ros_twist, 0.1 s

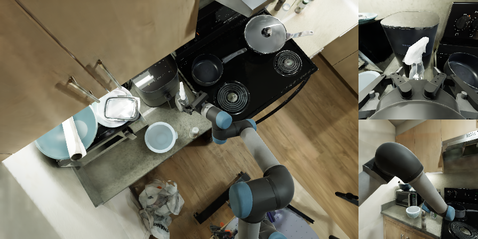R 823 -169 214, 81 7 -58, 9 -100 0, 85. Camera 592 99 1371, 14 -13 -98, -65 -76 0

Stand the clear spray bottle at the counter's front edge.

twist: {linear: {x: 0.047, y: 0.009, z: -0.034}, angular: {x: 0.00, y: 0.00, z: 0.00}}
gripper: {position: 0.085}
